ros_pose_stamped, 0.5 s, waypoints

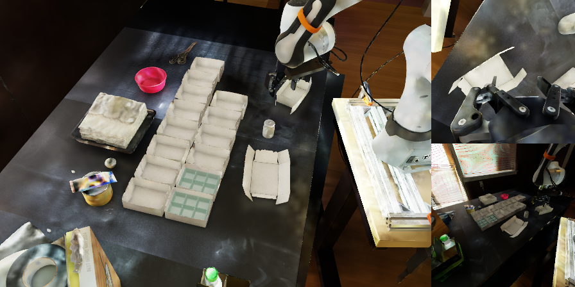R 327 -254 66, -1 0 -100, 92 40 -1, 83. Camera 580 717 916, -1 -65 -76, -100 1 0
pose: {position: {x: 0.3270, y: -0.2544, z: 0.0656}, orientation: {x: -0.547, y: -0.837, z: 0.003, w: 0.004}}
gripper: {position: 0.0831}

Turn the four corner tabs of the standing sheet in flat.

pose: {position: {x: 0.3266, y: -0.2488, z: 0.0081}, orientation: {x: -0.542, y: -0.841, z: 0.001, w: 0.000}}
gripper: {position: 0.0827}
